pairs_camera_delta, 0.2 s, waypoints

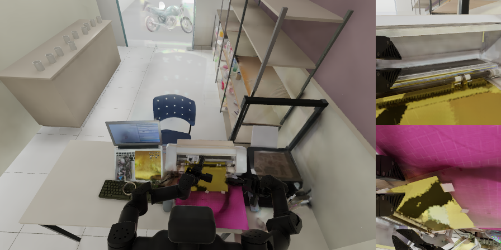R 292 403 1252, -79 0 62, -47 -66 -59, 20. L 113 256 1300, 34 -40 85, -16 87 47, 14. Camera 1293, 3 -69 -73

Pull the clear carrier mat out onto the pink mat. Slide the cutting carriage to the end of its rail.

R: position x=+0 y=-1 z=+0 rotation rx=+0.6 ry=-0.4 rz=+0.4 grip=-20 | L: position x=-16 y=-1 z=+0 rotation rx=-0.1 ry=-0.1 rz=-0.1 grip=-1
